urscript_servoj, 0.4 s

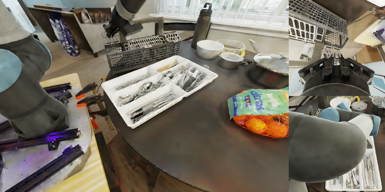R joints -193 -91 123 -88 -50 45, 362 216 209, -26 72 -64, -94 -34 0, 14. Camera 206 -394 382, 33 63 -70, 87 -49 -3
servoj([-3.3713, -1.5920, 2.1425, -1.5343, -0.8712, 0.7773])
rq_move(214)

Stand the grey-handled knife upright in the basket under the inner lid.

servoj([-3.4366, -1.6488, 2.0934, -1.3979, -0.9087, 0.7093])
rq_move(189)
